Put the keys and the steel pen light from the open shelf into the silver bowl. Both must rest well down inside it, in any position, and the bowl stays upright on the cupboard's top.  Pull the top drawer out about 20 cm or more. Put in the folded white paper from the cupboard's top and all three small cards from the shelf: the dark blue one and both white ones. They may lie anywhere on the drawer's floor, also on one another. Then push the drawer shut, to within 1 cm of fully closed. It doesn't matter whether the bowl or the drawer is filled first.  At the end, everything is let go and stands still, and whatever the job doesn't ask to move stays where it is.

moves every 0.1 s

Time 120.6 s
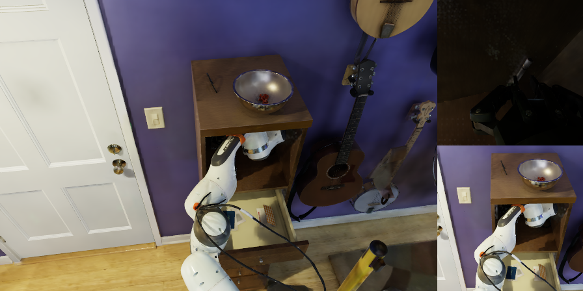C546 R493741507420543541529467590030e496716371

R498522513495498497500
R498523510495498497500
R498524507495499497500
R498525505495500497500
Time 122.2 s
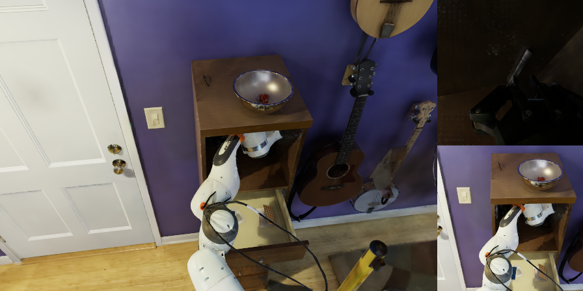C546 R493747511421548538526470592030e502719374

R500498499
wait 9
R496500499500499500500
R494500499500497500500
R492500499500496499500
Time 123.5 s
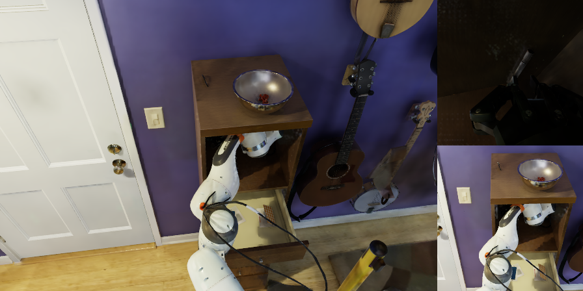C546 R492746511421548537525470592030e502719374

R490500500501495499500
R490501500501494498500
R492501500501494498500
R493502501501494498500
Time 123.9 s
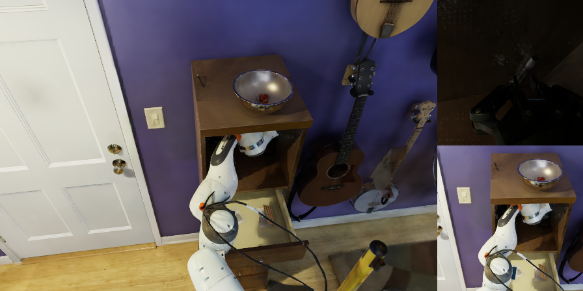C546 R488746511420548535522469593030e502719374

R494503501501493497500
R495504501501493497500
R495505501501493497500
R496505500501494498500
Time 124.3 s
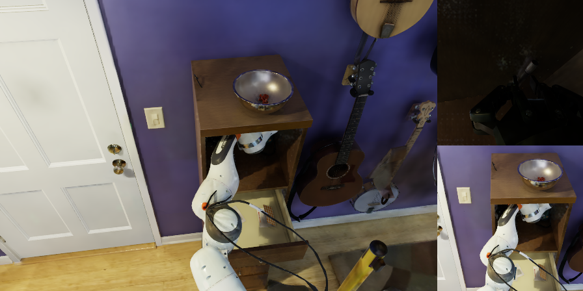C546 R486745511420550532518468593030e505719375

R496506500500495499500
R496506499500496499500
R496507499500496499500
R496507499500497499500
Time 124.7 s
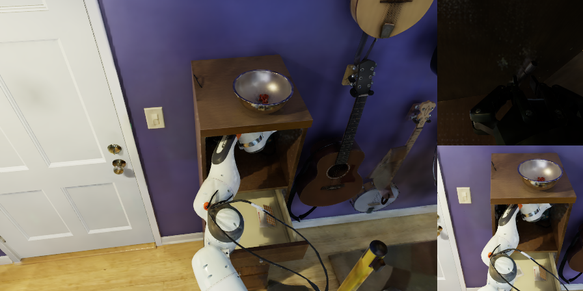C546 R486745511419550532517468593030e506719375

R496507499500497499500
R496507499500497500500
R496507498
R497505498
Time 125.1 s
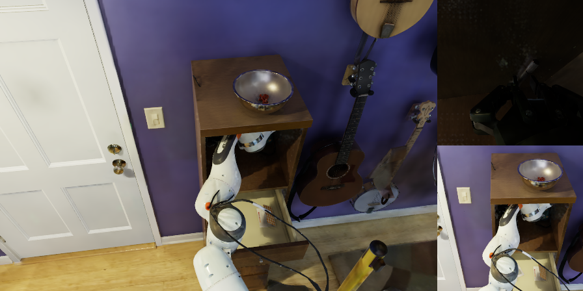C546 R486747511419551530515469594030e508720376

R497502499
R497499499
R497497500
R497497500
R497497500
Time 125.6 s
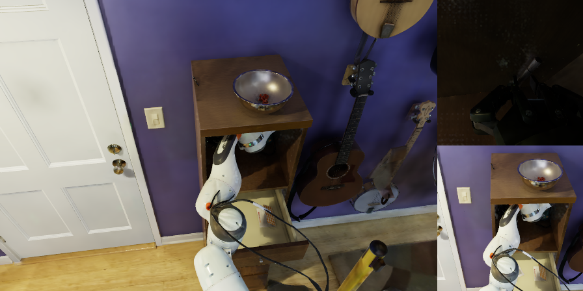C546 R486747511419551529514469594030e508720376

R496497500501500501489
R495497500501500501489
R494497501501500501493
R494497501
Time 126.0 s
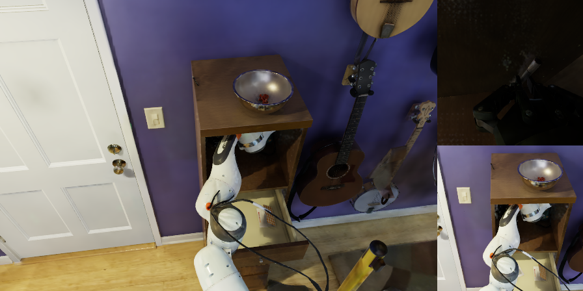C546 R486748511419551529514469594018e508720376

R494497501
R494497501
R494497501
R494497501
R494497501
R494497501
R494497501
R494497501
R494496501501500501481
R494496501501500501481
R494496501501500501484
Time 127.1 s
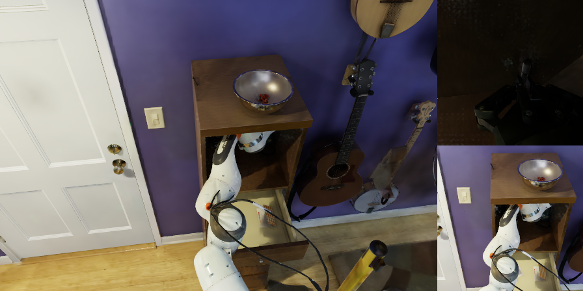C546 R486748511419551529513468594012e508720376

R495497501501501501488
R495497502501501501488
R495497502501501501488
R495496502
R495497501
R495497502
R495497502
R495497501
R495497502
R500496501501502503490
R505495500501504504490
R511494496501506506490
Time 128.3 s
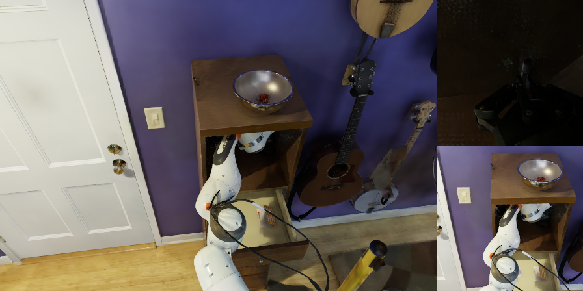C546 R486747511419551529514468594012e507720376

R517493491501509507490
R521493479502513508490
R524493468503516509490
R524492457503517508490
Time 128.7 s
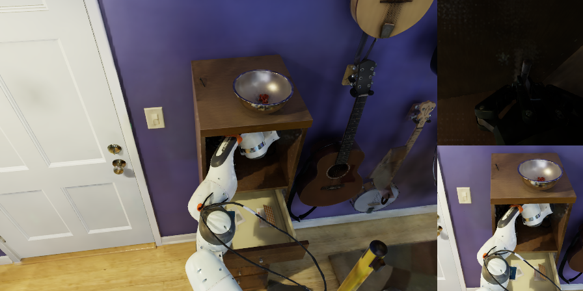C546 R489748507419547536523469592012e498719372

R523491448503517508490
R521492451502515507490
R522494447502513506490
R523495445502511505490
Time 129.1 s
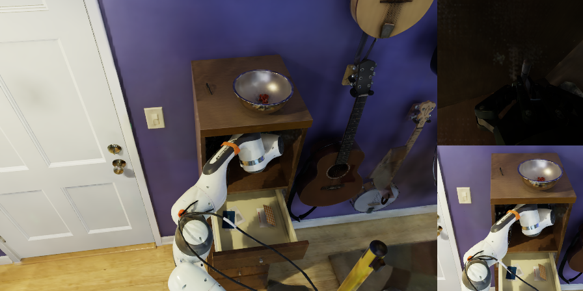C546 R491746497421543545533468589012e483716364

R524496441502510505490
R521497453501508504490
R519498451500507504490
R519498449500507503490
